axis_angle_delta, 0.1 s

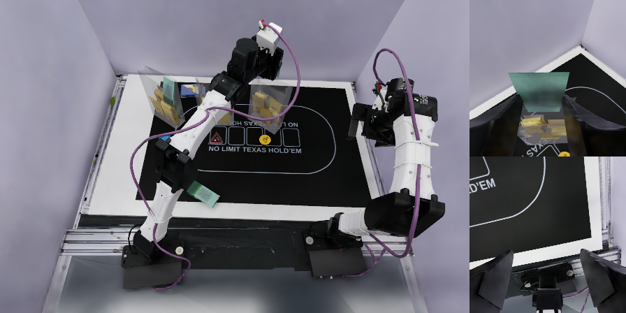R 254 -390 251, 38 -12 -92, -31 -95 0, 86. L 510 -125 357, 72 -68 -12, -69 -73 0, 50. Camera -147 67 933, 48 -6 -88, -8 -100 2

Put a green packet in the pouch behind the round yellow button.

right position: 0.0 0.0 0.0; gripper: 8.6
left position: 0.8 0.3 -0.2; rotation: -0.42 -0.91 0.01 2.9; gripper: 3.5
